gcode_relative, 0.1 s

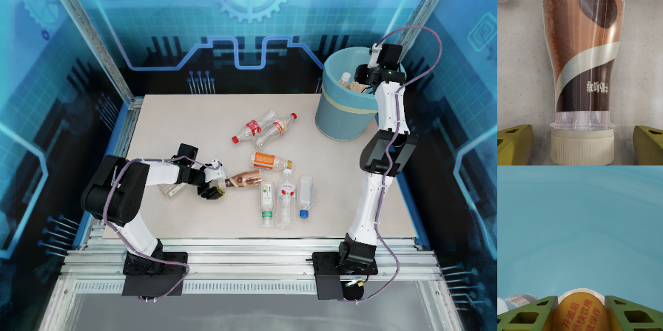R 657 -445 224, 82 -13 -56, -16 -99 0, 29. L 284 113 19, 12 -68 -72, -98 -17 0, 66. Camera -116 0 852, 50 0 -86, 0 -100 -1

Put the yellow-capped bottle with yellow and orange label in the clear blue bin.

T1 G91 G1 X-0.6 Y0.3 Z-0.1 A0.0 B0.0 C0.0 S0.0
T2 G91 G1 X0.0 Y0.0 Z0.0 A0.0 B0.0 C0.0 S65.4
